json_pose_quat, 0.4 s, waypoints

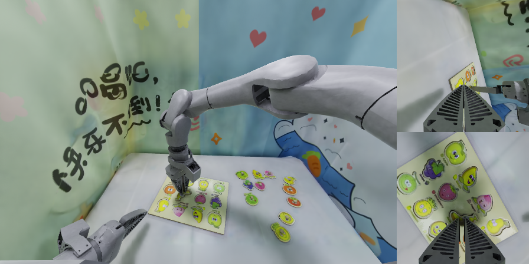R 274 94 29, 0 0 -100, -70 71 0, 11. L 156 220 69, 80 -34 -50, 38 -35 85, 0. Base. Camera -119 25 584, 84 0 -54, 0 -100 0
{"right": {"position": [0.274, 0.094, 0.029], "rotation": [0.001, 0.380, -0.925, -0.002], "gripper": 0.011}, "left": {"position": [0.156, 0.220, 0.069], "rotation": [0.392, 0.761, 0.413, 0.312], "gripper": 0.000}, "base": [0.000, 0.000, 0.000]}

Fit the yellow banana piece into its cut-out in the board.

{"right": {"position": [0.276, 0.091, 0.026], "rotation": [0.000, 0.379, -0.925, 0.000], "gripper": 0.006}, "left": {"position": [0.156, 0.220, 0.068], "rotation": [0.394, 0.762, 0.412, 0.309]}, "base": [-0.001, 0.000, 0.000]}
